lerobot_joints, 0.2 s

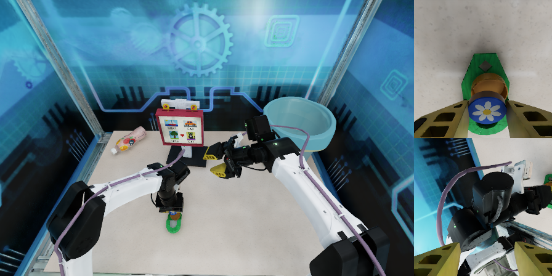R joints 18 93 91 -48 -51 60, 332 -56 302, 12 87 -48, -30 -43 -85, 46. L joints -35 113 81 -57 3 -37, 290 89 46, -3 -3 -100, 3 -100 3, 32. Camera -42 -63 807, 69 3 -72, 2 -100 -1
{"right_j1.pos": 18.1, "right_j2.pos": 93.5, "right_j3.pos": 90.7, "right_j4.pos": -48.3, "right_j5.pos": -51.5, "right_j6.pos": 59.8, "right_grip.pos": 49, "left_j1.pos": -35.2, "left_j2.pos": 113.5, "left_j3.pos": 80.6, "left_j4.pos": -57.1, "left_j5.pos": 2.8, "left_j6.pos": -37.3, "left_grip.pos": 34}

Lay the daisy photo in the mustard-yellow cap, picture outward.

{"right_j1.pos": 18.1, "right_j2.pos": 93.5, "right_j3.pos": 90.7, "right_j4.pos": -48.3, "right_j5.pos": -51.5, "right_j6.pos": 59.8, "right_grip.pos": 50, "left_j1.pos": -35.5, "left_j2.pos": 113.9, "left_j3.pos": 80.4, "left_j4.pos": -56.4, "left_j5.pos": 2.8, "left_j6.pos": -37.5, "left_grip.pos": 0}
